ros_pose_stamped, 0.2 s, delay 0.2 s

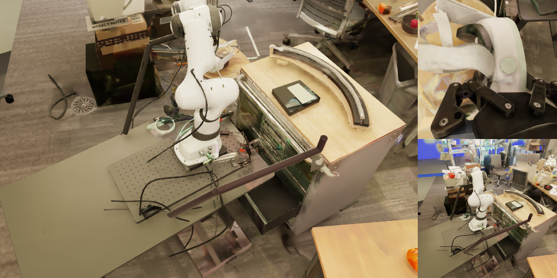R -530 303 -54, 52 -1 -86, -4 -100 -1, 85. Camera 895 -504 1239, -54 31 -78, 50 87 0
pose: {position: {x: -0.5302, y: 0.3031, z: -0.0537}, orientation: {x: 0.963, y: -0.018, z: 0.268, w: 0.001}}
gripper: {position: 0.0854}

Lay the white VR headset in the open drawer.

pose: {position: {x: -0.5084, y: 0.3156, z: 0.0528}, orientation: {x: 0.959, y: -0.035, z: 0.282, w: 0.017}}
gripper: {position: 0.0447}
